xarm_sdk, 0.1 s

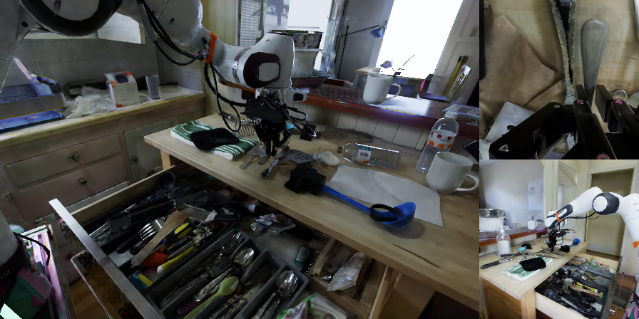R 709 -61 44, 5 0 -100, -23 97 -1, 14. Camera 151 -533 402, 58 66 -48, 76 -65 3
arm.set_servo_cartesian([709.4, -61.0, 43.8, -179.2, 2.7, -166.5])
arm.set_gripper_position(142)

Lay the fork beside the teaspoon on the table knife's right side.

arm.set_servo_cartesian([707.1, -98.9, 65.7, -179.9, 4.7, -166.6])
arm.set_gripper_position(0)
